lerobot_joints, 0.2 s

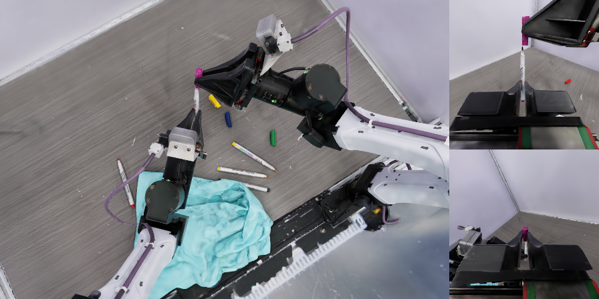R joints 21 80 35 56 -20 25, 369 -86 261, 74 65 18, 66 -66 -35, 13. L joints -46 105 40 70 -1 1, 348 -45 166, 71 -70 9, -70 -72 -1, 9. Camera 157 2 752, 16 -10 -98, -53 -85 0
{"right_j1.pos": 20.6, "right_j2.pos": 80.5, "right_j3.pos": 35.4, "right_j4.pos": 56.5, "right_j5.pos": -19.9, "right_j6.pos": 24.8, "right_grip.pos": 15, "left_j1.pos": -45.9, "left_j2.pos": 104.8, "left_j3.pos": 40.3, "left_j4.pos": 69.9, "left_j5.pos": -1.2, "left_j6.pos": 0.6, "left_grip.pos": 10}

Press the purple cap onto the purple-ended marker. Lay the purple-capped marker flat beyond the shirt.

{"right_j1.pos": 20.8, "right_j2.pos": 82.0, "right_j3.pos": 35.1, "right_j4.pos": 57.6, "right_j5.pos": -20.1, "right_j6.pos": 24.5, "right_grip.pos": 0, "left_j1.pos": -45.9, "left_j2.pos": 104.8, "left_j3.pos": 40.3, "left_j4.pos": 69.9, "left_j5.pos": -1.2, "left_j6.pos": 0.6, "left_grip.pos": 0}
